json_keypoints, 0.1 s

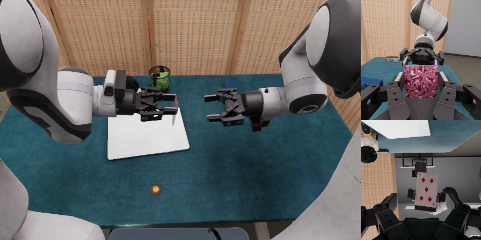R 433 -79 224, -3 99 -14, -100 -2 1, 76. L 418 33 251, 11 -99 -12, -99 -12 10, 52. Camera -111 13 769, 67 -1 -74, 1 -100 2
{"right": {"points": [435.6, -198.2, 240.7, 480.7, -78.3, 222.8, 384.4, -80.7, 224.2]}, "left": {"points": [405.3, 151.9, 265.2, 382.4, 29.1, 254.5, 453.8, 37.7, 247.2]}}

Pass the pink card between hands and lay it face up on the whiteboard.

{"right": {"points": [440.2, -189.7, 228.4, 484.4, -68.4, 221.3, 388.1, -71.5, 221.8]}, "left": {"points": [419.2, 151.4, 263.6, 399.9, 30.1, 257.8, 453.5, 33.6, 256.1]}}
